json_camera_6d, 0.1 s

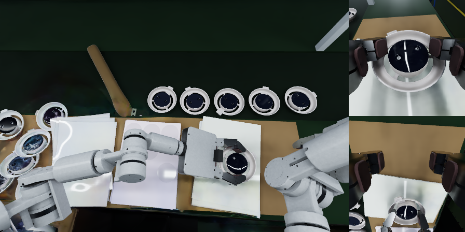R 476 169 660, 4 37 93, -4 93 -37, 101. L 267 189 704, 85 28 45, -14 94 -32, 74. Camera 825, -5 -35 -93
{"right": {"position": [0.476, 0.169, 0.660], "rotation": [0.998, 0.019, -0.052, -0.037, 0.929, -0.368], "gripper": 0.101}, "left": {"position": [0.267, 0.189, 0.704], "rotation": [0.509, -0.203, -0.836, -0.143, 0.938, -0.315], "gripper": 0.074}}

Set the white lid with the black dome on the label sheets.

{"right": {"position": [0.477, 0.169, 0.660], "rotation": [0.999, 0.018, -0.052, -0.035, 0.930, -0.367], "gripper": 0.101}, "left": {"position": [0.249, 0.187, 0.709], "rotation": [0.523, -0.195, -0.830, -0.160, 0.933, -0.321], "gripper": 0.073}}
